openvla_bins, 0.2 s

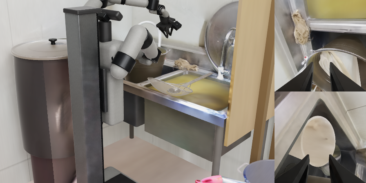R -208 -200 2186, -32 30 90, 17 -91 37, 31. L 184 -333 2021, 24 73 64, -72 57 -39, 25. Camera 954, 0 -93 -36

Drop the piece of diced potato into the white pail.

127 129 129 127 128 127 86 128 128 128 128 128 128 73
